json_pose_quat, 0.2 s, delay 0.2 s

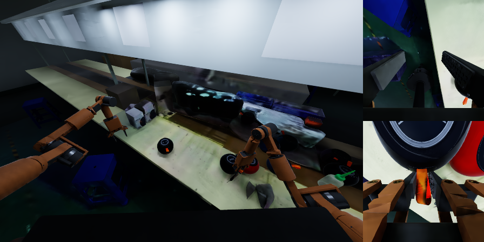R 391 -335 88, -3 0 -100, 23 -97 0, 20. L 646 454 147, 1 0 -100, 63 -77 0, 70. Base. Camera 53 -2 789, 77 0 -64, -2 -100 -3
{"right": {"position": [0.391, -0.335, 0.088], "rotation": [0.001, 0.993, 0.116, -0.014], "gripper": 0.020}, "left": {"position": [0.646, 0.454, 0.147], "rotation": [0.001, 0.942, 0.336, 0.004], "gripper": 0.070}, "base": [0.000, 0.000, 0.000]}

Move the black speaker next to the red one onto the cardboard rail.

{"right": {"position": [0.392, -0.338, 0.149], "rotation": [0.000, 0.993, 0.115, -0.008], "gripper": 0.000}, "left": {"position": [0.646, 0.455, 0.147], "gripper": 0.073}}
